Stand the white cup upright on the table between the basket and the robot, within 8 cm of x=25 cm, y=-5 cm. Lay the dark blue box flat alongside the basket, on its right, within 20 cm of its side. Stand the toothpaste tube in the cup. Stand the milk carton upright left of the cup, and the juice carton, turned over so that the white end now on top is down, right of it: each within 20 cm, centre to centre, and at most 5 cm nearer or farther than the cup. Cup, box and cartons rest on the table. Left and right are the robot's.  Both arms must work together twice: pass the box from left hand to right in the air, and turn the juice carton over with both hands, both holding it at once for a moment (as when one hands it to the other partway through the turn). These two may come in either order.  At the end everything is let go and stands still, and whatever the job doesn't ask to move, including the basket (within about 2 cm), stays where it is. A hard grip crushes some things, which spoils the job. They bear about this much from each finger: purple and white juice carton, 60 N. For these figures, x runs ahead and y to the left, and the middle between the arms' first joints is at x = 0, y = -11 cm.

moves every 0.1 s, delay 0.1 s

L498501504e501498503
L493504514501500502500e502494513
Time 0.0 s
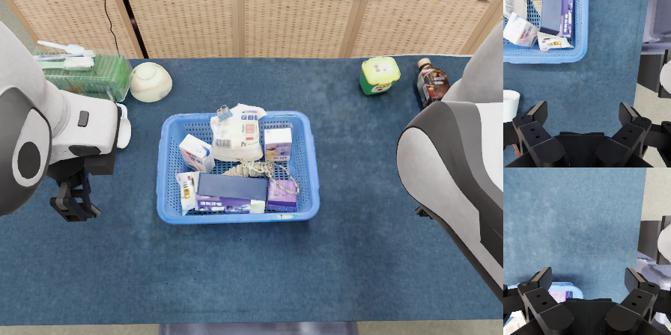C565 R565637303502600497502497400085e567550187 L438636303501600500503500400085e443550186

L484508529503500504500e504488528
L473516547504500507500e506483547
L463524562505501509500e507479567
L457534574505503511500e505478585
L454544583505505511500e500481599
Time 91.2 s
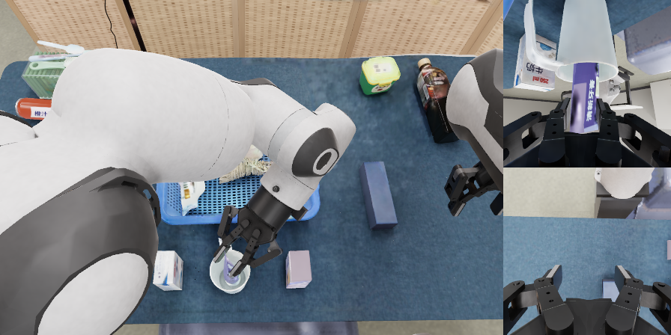C565 R593646296501595468400500498063e549545212 L487672279441548435572497431030e459559266

L501508497504500501490
L501508497504500501490
L501507497504500501490
L500506496503500501490
L499504496
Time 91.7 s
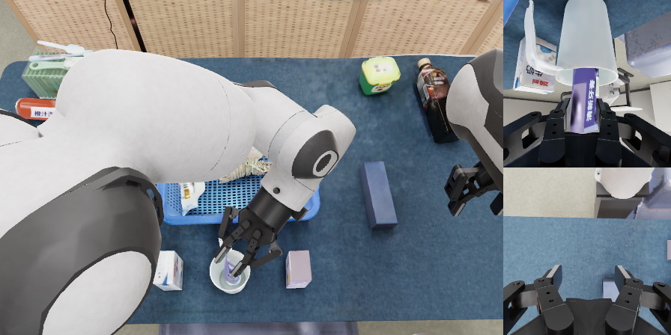C565 R593646296501595468400500498063e549545212 L487673279441549436573498431030e459559266

L499502498
hold
L499498501
L499498501
L499498501
L499498500
hold
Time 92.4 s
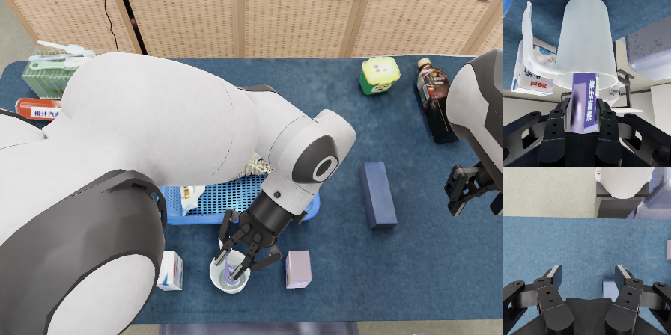C565 R593646296501595468400500498063e549545212 L487674278440549437573500431030e460559266

hold
hold
L500500499500500499522
L501500500500500499522
L501499500500500499522
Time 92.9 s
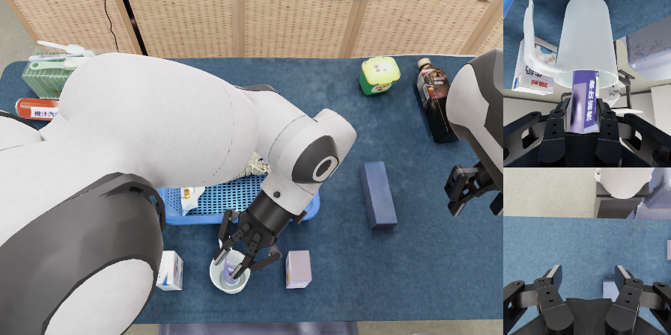C565 R593646296501595468400500498063e549545212 L487674278440550437573500431034e460559265

L501499501500500500515
L501497500499500500506
L501496500
L506485505
L511474510
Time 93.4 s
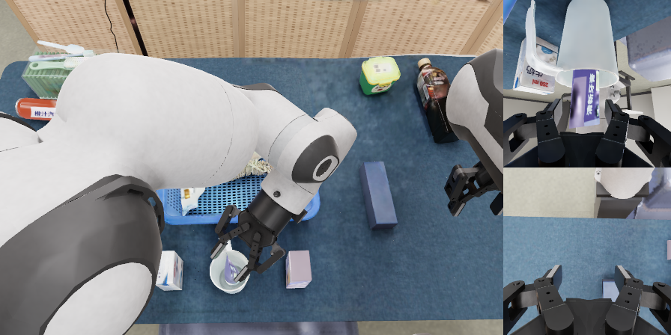C565 R593646296501595468400500498063e549545212 L487674278440550437573501431052e460558265

L516464514
L521457517
L522449516
L522444514497500499500
L520440513497500499500
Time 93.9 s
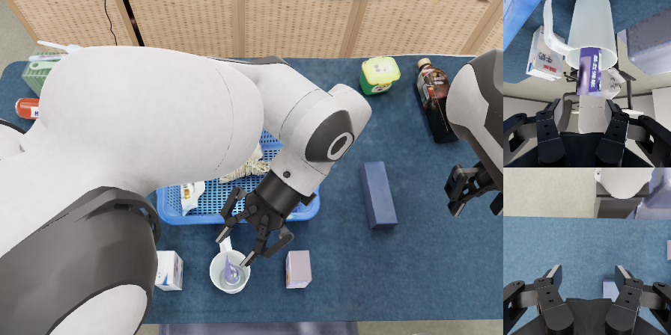C565 R593646296501595468400500498063e549545212 L491662284440551439572502431052e460557262

L519437511496500499500
L514454507496499499500
L511472503496499499500
L507487500495499500500
L505495498495499500500
